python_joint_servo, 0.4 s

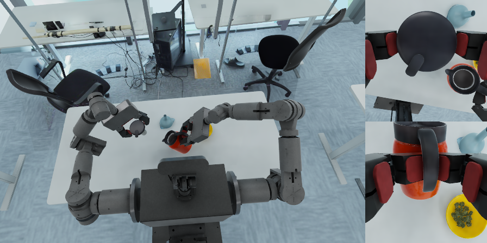R joints 29 89 129 87 158 -23 134, 428 -7 198, 15 48 -86, 98 -19 6, 1. L joints -154 -78 129 -104 -61 121 -94, 484 261 259, 19 -20 -96, 41 -87 27, 85. Camera -165 2 1395, 51 -2 -86, -7 -100 -2
right.servo_j([0.514, 1.545, 2.258, 1.513, 2.752, -0.405, 2.341])
right.gripper.move(0.001)
left.servo_j([-2.685, -1.355, 2.258, -1.822, -1.059, 2.113, -1.648])
left.gripper.move(0.085)

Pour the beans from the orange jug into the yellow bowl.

right.servo_j([0.251, 1.368, 2.267, 1.817, 2.687, 0.191, 2.308])
right.gripper.move(0.000)
left.gripper.move(0.066)
